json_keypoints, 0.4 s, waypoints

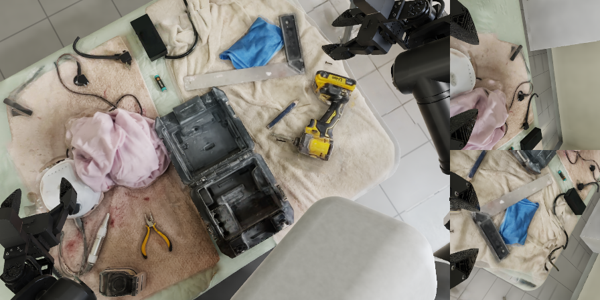R 447 -402 185, 53 26 -81, 56 -82 10, 56. L 494 325 170, 80 -24 -55, -29 -96 1, 92. Camera 196 35 1076, 16 -10 -98, -52 -86 0
{"right": {"points": [383.5, -432.8, 282.3, 425.9, -370.6, 181.4, 468.0, -432.9, 189.0]}, "left": {"points": [398.5, 353.7, 236.0, 478.2, 270.9, 169.9, 510.3, 378.6, 169.4]}}

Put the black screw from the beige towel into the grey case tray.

{"right": {"points": [380.1, -462.3, 238.0, 405.4, -408.3, 129.6, 446.9, -452.0, 134.4]}}
